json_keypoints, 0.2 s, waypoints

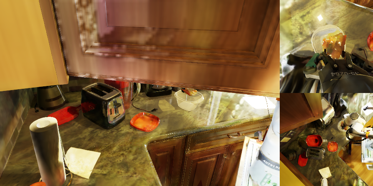R 486 -262 122, -2 -2 -100, 48 87 -2, 60. Camera 175 780 678, 47 -74 -48, -84 -54 0
{"arm": {"points": [488.1, -259.6, 242.2, 466.8, -296.8, 123.1, 505.6, -226.7, 121.3]}}

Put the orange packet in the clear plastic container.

{"arm": {"points": [482.7, -267.7, 246.2, 472.8, -285.8, 126.3, 491.3, -250.0, 126.1]}}
